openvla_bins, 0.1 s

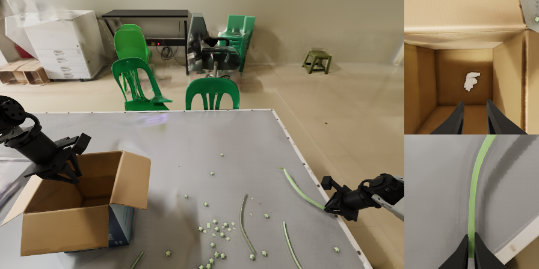R 451 267 716, -33 54 77, 61 -50 61, 6. L -330 111 519, 33 71 62, 11 63 -77, 23. Base. Camera 693, 1 -78 -63

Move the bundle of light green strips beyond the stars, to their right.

126 134 132 127 127 128 0 135 134 121 128 128 128 69 128 128 128
